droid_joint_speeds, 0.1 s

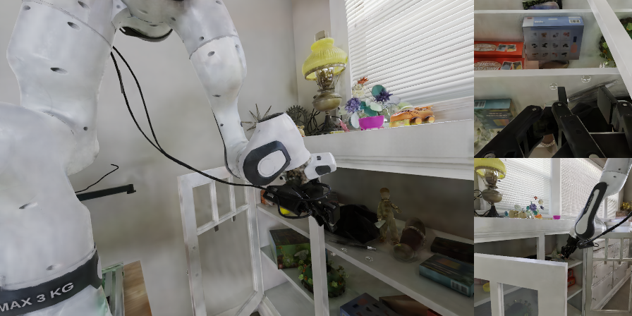R joints -17 21 7 -141 3 190 -3, 582 -98 -252, 46 -6 -88, 17 99 2, 39. Camera 108 -422 -7, 52 85 -7, 85 -53 -9

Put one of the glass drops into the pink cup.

[0.15, 0.48, -0.15, 0.43, 0.07, 0.20, 0.01, 0.57]
